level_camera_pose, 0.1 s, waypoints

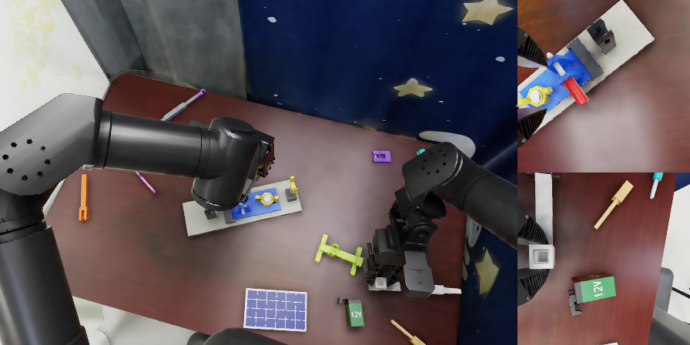R 261 902 99, -6 92 -39, -100 -3 7, 24. L -24 857 295, 1 100 0, 43 0 90, 45. Camera 969, 0 93 36, 100 0 0
R565725275494592461400497507024 L494714324501600500543500590045

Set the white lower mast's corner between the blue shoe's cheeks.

R564714294477592469417499556000
